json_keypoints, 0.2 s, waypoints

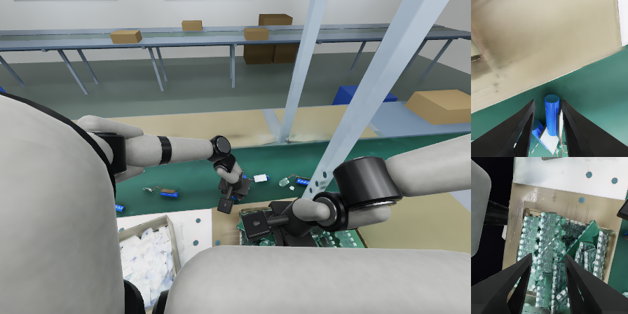R 210 -19 183, -9 35 -93, 97 25 0, 42. L 426 68 22, 4 -2 -100, 30 95 -1, 34. Base. Camera 66 62 612, 70 1 -72, 2 -100 0
{"right": {"points": [221.0, -61.9, 294.6, 180.0, -27.2, 183.0, 239.6, -11.6, 182.9]}, "left": {"points": [422.1, 70.9, 141.8, 434.5, 93.7, 21.6, 418.1, 42.2, 22.3]}, "base": [0.0, 0.0, 0.000]}

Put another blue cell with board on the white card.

{"right": {"points": [220.5, -61.5, 294.2, 179.3, -27.2, 182.6, 238.6, -11.4, 182.4]}, "left": {"points": [414.8, 79.6, 131.2, 435.8, 100.8, 11.7, 419.2, 48.2, 12.2]}}
